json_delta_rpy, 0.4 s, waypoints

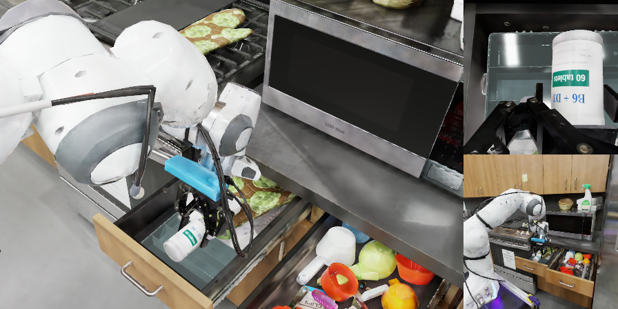R 518 29 -68, -49 -7 -87, -13 99 -1, 63. Camera 127 -497 746, 52 54 -66, 73 -68 2

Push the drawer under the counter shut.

{"arm": {"position": {"x": -35.6, "y": 5.7, "z": 50.0}, "rotation": {"roll": 1.1, "pitch": -6.6, "yaw": 0.4}, "grip": 0.61}}
